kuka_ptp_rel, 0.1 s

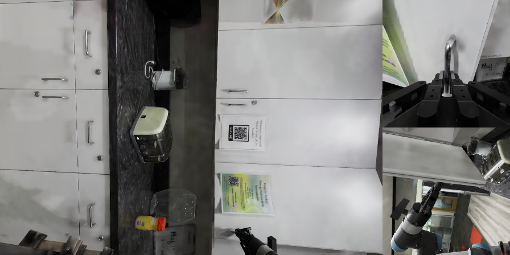R joints -252 -113 118 -158 -73 -9, 346 -392 583, 55 -72 -43, -79 -61 0, 8. Camera 194 561 394, 67 -73 -9, 8 -5 100

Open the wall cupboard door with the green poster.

PTP_REL {A1 0.70, A2 -0.70, A3 0.43, A4 0.08, A5 -1.11, A6 0.53}
GRIP(0.3)
